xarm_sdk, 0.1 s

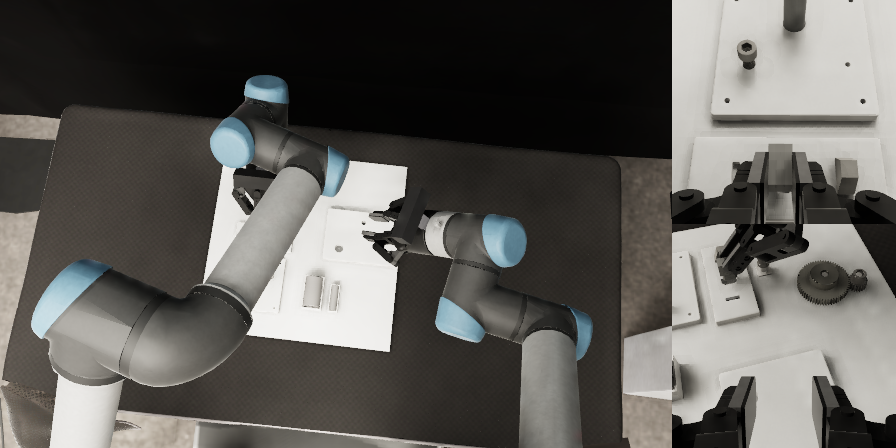R 577 -48 161, 18 68 -71, 97 -25 1, 28. L 582 166 56, -64 -1 -77, -2 100 0, 12. Camera 246 -26 1381, 26 4 -97, 13 -99 0
right.set_servo_cartesian([577.3, -47.7, 161.1, 179.5, -44.4, 75.7])
right.set_gripper_position(281)
left.set_servo_cartesian([581.6, 166.2, 55.5, -179.9, -39.8, -179.1])
left.set_gripper_position(117)

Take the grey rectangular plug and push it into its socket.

right.set_servo_cartesian([577.3, -47.7, 161.1, 179.6, -44.4, 75.6])
right.set_gripper_position(282)
left.set_servo_cartesian([579.3, 167.0, 53.2, -179.9, -39.8, -179.1])
left.set_gripper_position(0)
